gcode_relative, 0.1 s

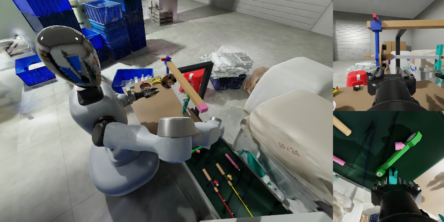R 520 -315 480, 27 26 -93, -63 78 3, 43. L 420 190 585, 99 -14 2, -14 -99 -1, 40. Camera 75 -585 1304, 32 57 -76, 87 -49 0

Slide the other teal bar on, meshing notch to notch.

T1 G91 G1 X0.0 Y0.1 Z0.5 A0.0 B0.0 C0.0 S0.0
T2 G91 G1 X0.0 Y0.0 Z0.0 A0.0 B0.0 C0.0 S40.4
